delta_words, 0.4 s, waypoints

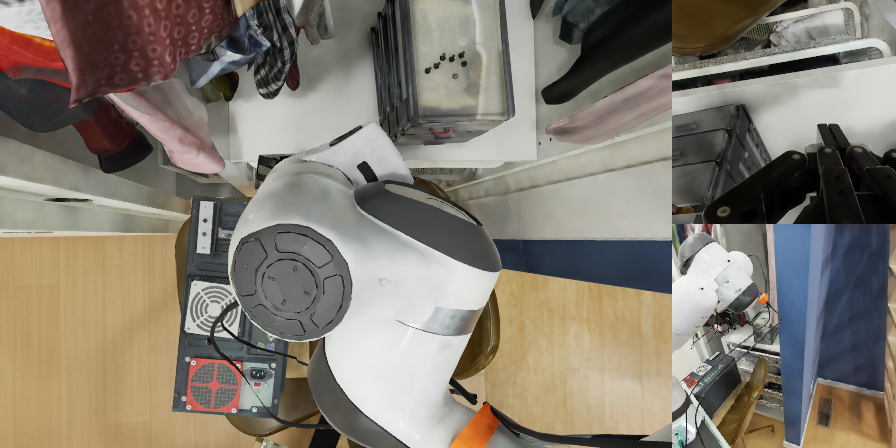R 29 602 84, 10 94 33, -98 4 18, 5. Camera 731, 8 100 2, 100 -8 0

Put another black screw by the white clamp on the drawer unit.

R right 95 up 82 away 75 tipaway 1 cw 2 tipright 5 close 4
